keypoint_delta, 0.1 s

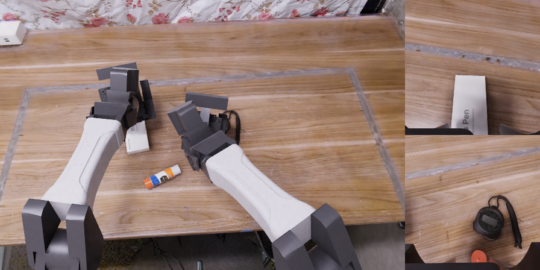R 2 700 369, 9 68 72, 99 3 -14, 49. L -194 712 458, -16 71 69, 97 -1 24, 73. Camera 760, 0 88 48, 100 0 0

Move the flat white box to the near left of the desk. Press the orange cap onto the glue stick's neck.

R505532505500508494509503492 L497522502502506493501504495
